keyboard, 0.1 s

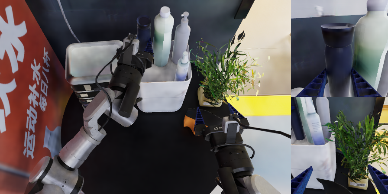R 226 761 283, -14 21 97, 99 0 14, 103. L -11 691 510, 28 9 96, 96 -1 -28, 45. Camera 1059, 0 92 39, 100 0 0

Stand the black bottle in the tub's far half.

L> f3 x45
